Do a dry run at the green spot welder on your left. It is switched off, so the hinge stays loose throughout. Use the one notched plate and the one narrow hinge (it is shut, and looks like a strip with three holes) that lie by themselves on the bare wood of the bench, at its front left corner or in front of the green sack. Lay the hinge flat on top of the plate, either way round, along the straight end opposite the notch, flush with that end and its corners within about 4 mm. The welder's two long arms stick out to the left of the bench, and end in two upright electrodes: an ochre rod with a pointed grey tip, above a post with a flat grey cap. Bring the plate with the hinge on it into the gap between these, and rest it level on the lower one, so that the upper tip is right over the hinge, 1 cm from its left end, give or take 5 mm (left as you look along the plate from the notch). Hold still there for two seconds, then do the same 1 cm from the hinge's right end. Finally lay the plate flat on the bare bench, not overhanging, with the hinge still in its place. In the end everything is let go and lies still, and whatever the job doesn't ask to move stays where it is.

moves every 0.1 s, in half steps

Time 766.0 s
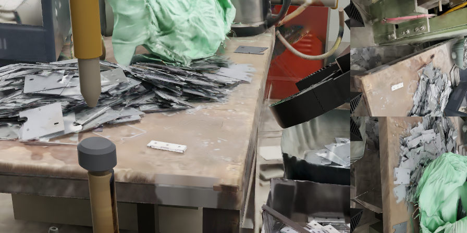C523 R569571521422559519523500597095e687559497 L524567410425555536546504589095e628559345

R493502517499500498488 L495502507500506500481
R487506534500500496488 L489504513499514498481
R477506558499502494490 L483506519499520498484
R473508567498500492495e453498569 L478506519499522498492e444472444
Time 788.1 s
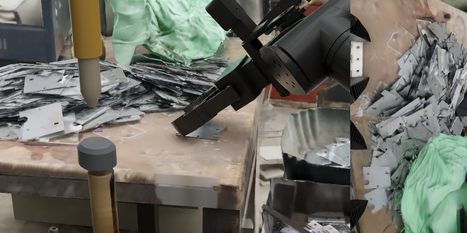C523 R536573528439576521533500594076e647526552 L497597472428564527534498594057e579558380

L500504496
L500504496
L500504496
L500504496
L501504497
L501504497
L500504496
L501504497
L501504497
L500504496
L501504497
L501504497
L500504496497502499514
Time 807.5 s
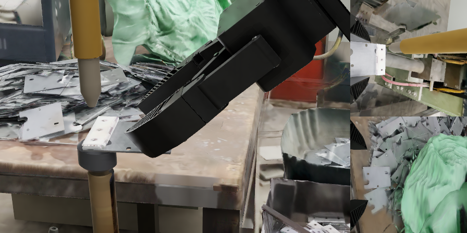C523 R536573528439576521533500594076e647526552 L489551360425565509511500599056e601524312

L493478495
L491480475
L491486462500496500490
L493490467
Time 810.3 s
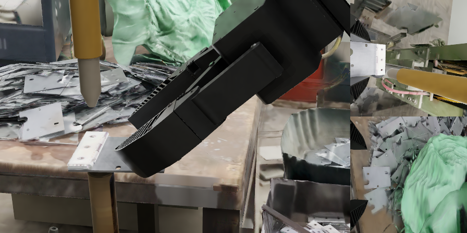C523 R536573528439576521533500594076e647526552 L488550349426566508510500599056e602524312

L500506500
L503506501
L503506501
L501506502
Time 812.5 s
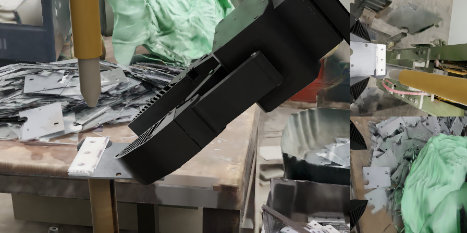C523 R536573528439576521533500594076e647526552 L488551349426567508510500599056e603525312

hold
hold
hold
hold
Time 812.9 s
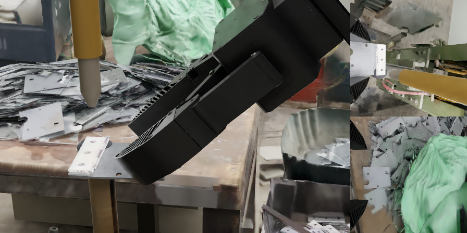C523 R536573528439576521533500594076e647526552 L488551349426567508510500599056e603525312

hold
hold
hold
hold
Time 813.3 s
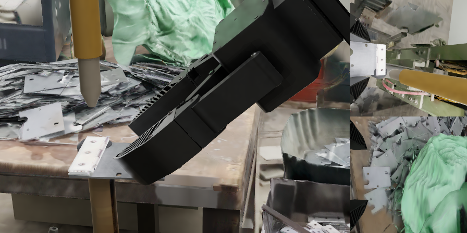C523 R536573528439576521533500594076e647526552 L488551349426567508510500599056e603525312

hold
hold
hold
hold
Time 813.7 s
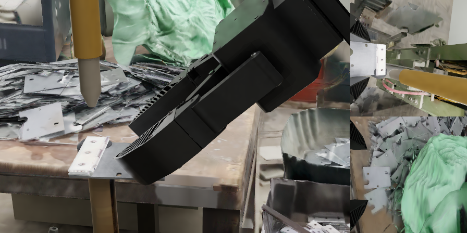C523 R536573528439576521533500594076e647526552 L488551349426567508510500599056e603525312

hold
hold
hold
hold
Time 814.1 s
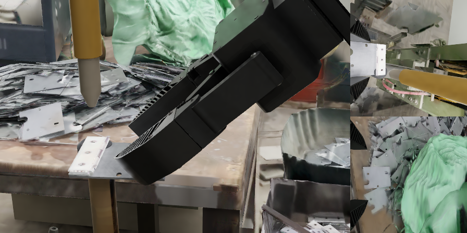C523 R536573528439576521533500594076e647526552 L488551349426567508511500599056e603525312

hold
L500498500
L497496499
L496492500
L495490498499498503490
L495484498
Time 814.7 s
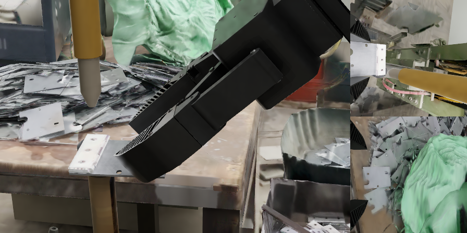C523 R536573528439576521533500594076e647526552 L488551349426567508510500599056e602524312

L497478504
L519482522
L539486538
L540502556501504502490
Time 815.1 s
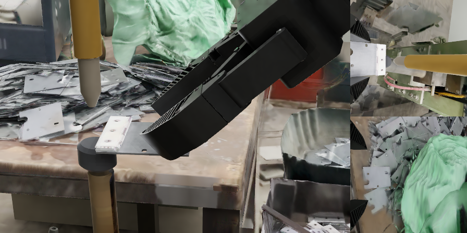C523 R536573528439576521533500594076e647526552 L493549355426566508510500599056e604526312

L527512563499506503490
L520516553
L509518554500506500490
L500520562500508500490
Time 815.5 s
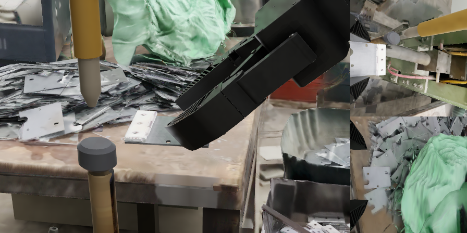C523 R536573528439576521533500594076e647526552 L497552365426566510514500599056e604528313

L498526567500510500490
L498516547500506500490
L498516547500506500490
L497518557499506503490
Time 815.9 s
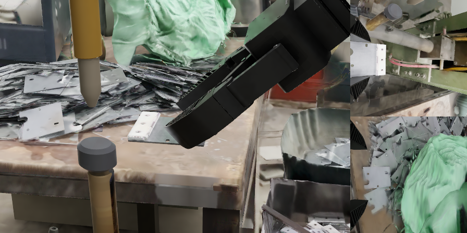C523 R536573528439576521533500594076e647526552 L496558377427567515519500598056e599528314

L499526569499510503490
L499516548500506500490
L498514547500506500490
L494518556499506503490
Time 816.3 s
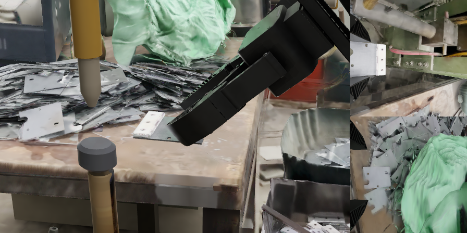C523 R536573528439576521533500594076e647526552 L497563389428566518524500597056e594528316

L497526565500508500490
L497516545
L493514542499506503490
L493520554499506503490
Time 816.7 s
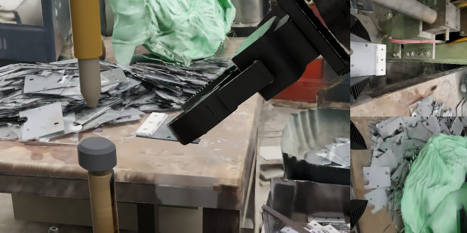C523 R536573528439576521533500594076e647526552 L497567400429567522529500596056e589531320

L499528569500508500490
L495514546
L494514544500506500490
L493520554501506502490
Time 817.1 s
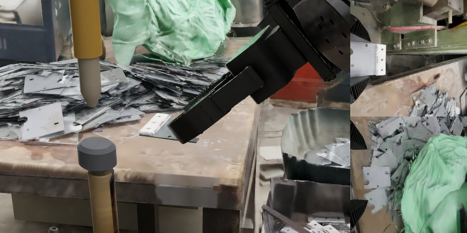C523 R536573528439576521533500594076e647526552 L497572411430567525534500594056e584536326

L496528568500508500490
L498518547
L494514544501504502490
L492520552501506502490
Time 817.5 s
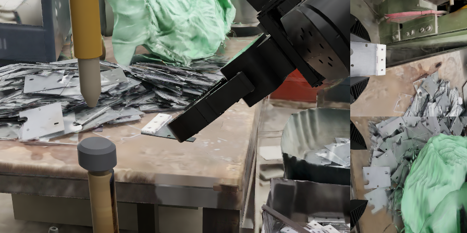C523 R536573528439576521533500594076e647526552 L497577422431567529539500592056e581542334

L499528569502510499490
L494516544
L495516546500504500490
L494522556498506501490
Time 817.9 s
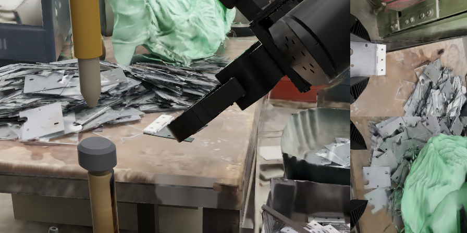C523 R536573528439576521533500594076e647526552 L497582433433567532543500590056e578546342

L499528569500510500490
L496518543
L496518543500504500490
L494522556498506501490
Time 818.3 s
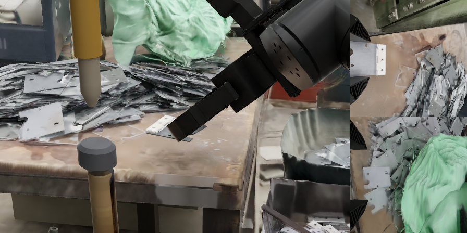C523 R536573528439576521533500594076e647526552 L497587444435567536548500588056e576549350

L498524563500508500490
L496516543
L494518531500502500490
L494520526500504500490
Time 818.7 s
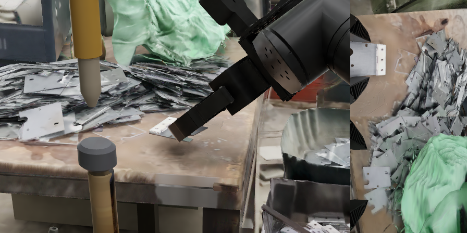C523 R536573528439576521533500594076e647526552 L498591453437567538552500586056e574551357

L494520522
L493514517e504510520
L495508512e504508516
L496510502
